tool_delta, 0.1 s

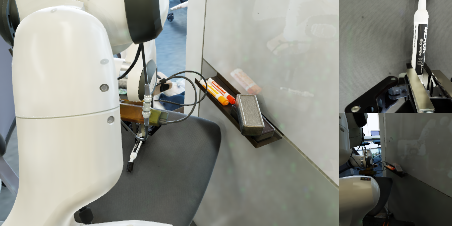R -86 775 772, -3 100 -2, -97 -3 23, 18. Camera 765, 0 66 75, 100 0 0

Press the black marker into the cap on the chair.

R506512497503503473482
